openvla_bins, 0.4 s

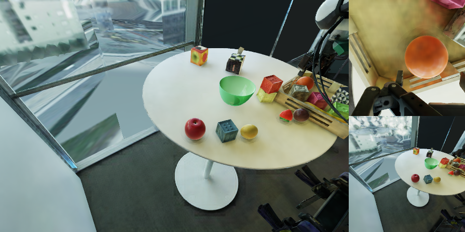R 616 -193 780, -1 70 72, -97 17 -18, 78. Camera 511, -1 -70 -71

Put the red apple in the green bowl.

51 144 91 128 118 119 230
